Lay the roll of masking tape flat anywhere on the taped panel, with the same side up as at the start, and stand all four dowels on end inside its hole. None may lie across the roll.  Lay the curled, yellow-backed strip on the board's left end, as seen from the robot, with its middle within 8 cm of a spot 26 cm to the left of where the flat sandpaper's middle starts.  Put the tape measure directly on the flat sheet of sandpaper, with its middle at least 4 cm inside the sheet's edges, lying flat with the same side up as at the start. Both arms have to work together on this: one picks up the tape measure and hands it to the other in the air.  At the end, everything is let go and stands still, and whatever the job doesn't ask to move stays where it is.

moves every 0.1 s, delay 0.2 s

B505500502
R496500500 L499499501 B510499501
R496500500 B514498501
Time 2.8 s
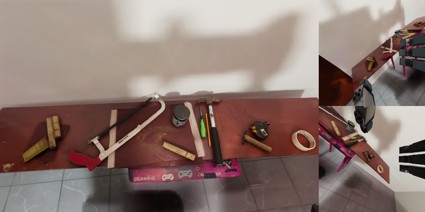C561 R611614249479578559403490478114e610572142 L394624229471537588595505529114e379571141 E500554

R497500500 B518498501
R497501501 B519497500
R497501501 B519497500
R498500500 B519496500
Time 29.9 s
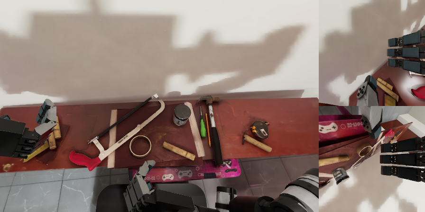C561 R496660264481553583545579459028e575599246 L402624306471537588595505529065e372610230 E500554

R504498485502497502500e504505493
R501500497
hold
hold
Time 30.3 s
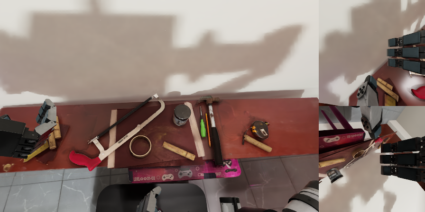C561 R500658250469545584544585471028e577603240 L402624306471537588595505529065e372610230 E500554

hold
L502500501500499498500e501501499
L509499503501497494500e505503495
L517498506501495489500e511506491
L522497510501492483500e516509487
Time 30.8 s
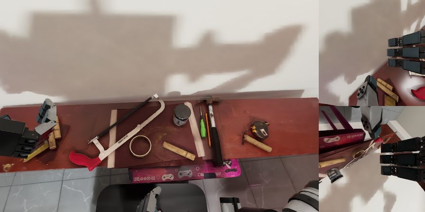C561 R500658250469545584544585471028e577603241 L403624306471537588595503530065e373610230 E500554

L524494513501488478500e521511482
L523493516501485475500e525511478
L519492519500481472500e529511475
L511493520498477469500e532510472
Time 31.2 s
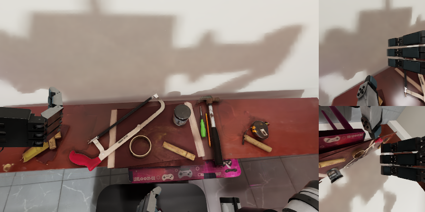C561 R500658250469545584544585471028e577603241 L412622311469543585588478543065e380614224 E500554

L500497520496474468500e535508470
L488505519494471467500e537505470
L476515515491469468500e538502469
L467526508489468469500e537499470
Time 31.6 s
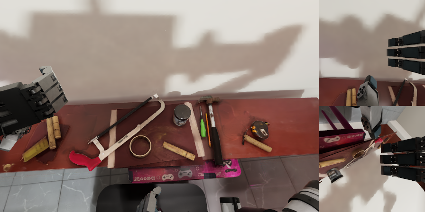C561 R500658250469545584544585471028e577603241 L414620321464563569543445572065e396617211 E500554

L462537501487467470500e537497470
L460549491485467472500e537494472
L462556481484469474500e535492475
L467560472483471477500e532491477
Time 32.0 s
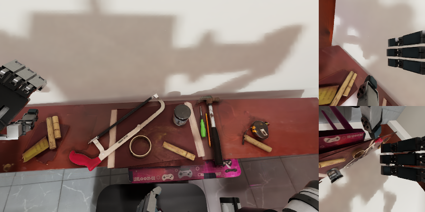C561 R500658250469545584544585471028e577603241 L398634322471587539480454587065e411616200 E500554

L472560466483474480500e528490480
L480555464485478483500e524490484
L487546466488482486500e520491488
L492535473491487490500e514493491
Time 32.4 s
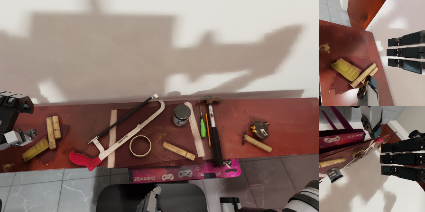C561 R500658250469545584544585471028e577603241 L387659309491599510438487578065e423613192 E500554

L496520483494493494500e508496495
L499507493498497497500e503499498
L500502499
hold
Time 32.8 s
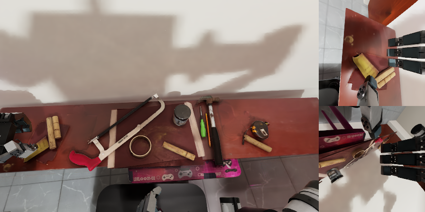C561 R500658250469545584544585471028e577603241 L384668301500600500428500570065e427611189 E500554

hold
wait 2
L499505499e500500501
L498519495500498500500e504501507
L499533491500495500500e509500514
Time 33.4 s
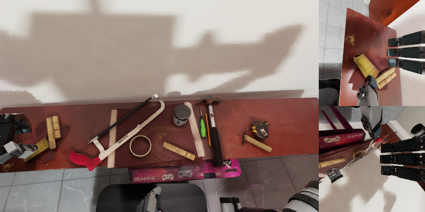C561 R500658250469545584544585471028e577603241 L384669301500600500428500569065e428610189 E500554

L501538489500493499500e511500517
L503534489500493499500e509500516
L502522492500495500500e506500511
L502508497e502500505
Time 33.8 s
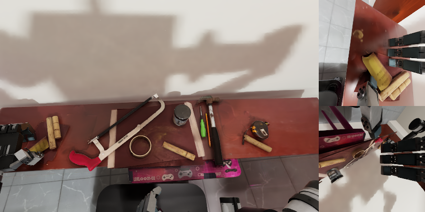C561 R500658250469545584544585471028e577603241 L384682297500600500423500564065e430611194 E500554

L500504499
L499504499
L499504499
L499504499
